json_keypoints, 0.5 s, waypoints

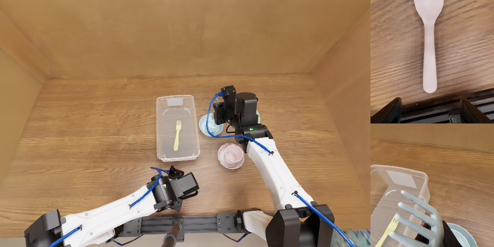R 428 -161 212, 74 36 -57, 33 -93 -16, 8. L 96 29 86, -1 0 -100, -30 -95 0, 52. Camera 67 -33 814, 43 0 -90, -3 -100 -1
{"right": {"points": [339.2, -204.0, 279.8, 423.4, -147.4, 214.1, 432.9, -173.7, 209.7]}, "left": {"points": [96.7, 28.7, 205.5, 85.3, -5.2, 85.5, 106.8, 63.5, 85.6]}}

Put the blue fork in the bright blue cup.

{"right": {"points": [339.6, -204.7, 268.7, 424.0, -153.7, 199.6, 430.5, -172.4, 196.7]}, "left": {"points": [96.3, 29.0, 204.9, 84.9, -4.7, 84.7, 106.2, 64.1, 85.0]}}
